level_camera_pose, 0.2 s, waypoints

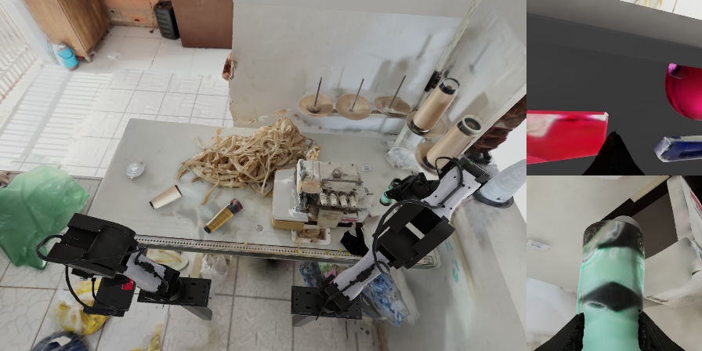R 422 766 421, -39 82 42, -75 -2 -66, 28. L -426 989 228, 5 99 14, -13 -13 98, 0. Camera 926, 2 85 52, 100 -3 0
R605692355461582542425498434028 L394747307505599514487487598000

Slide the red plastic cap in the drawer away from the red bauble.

R605692355461582542425498434000 L392750298501600498477502597000
